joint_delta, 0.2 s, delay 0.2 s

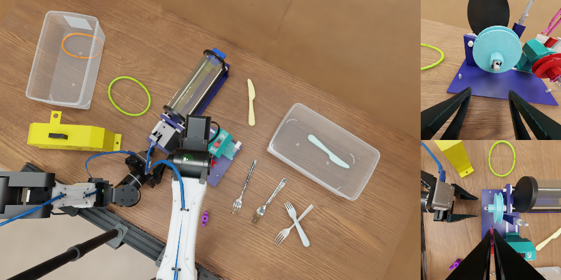R joints 24 97 86 -64 -20 -60, 319 -51 183, 8 40 -91, 100 -8 5, 5. L joints -62 103 22 54 -48 -34, 269 8 64, 92 -17 -36, -10 -97 20, 59. Camera 271 -180 959, 14 8 -99, 49 -87 0

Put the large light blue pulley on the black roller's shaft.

R564530483559512581495 L466484522427430539501
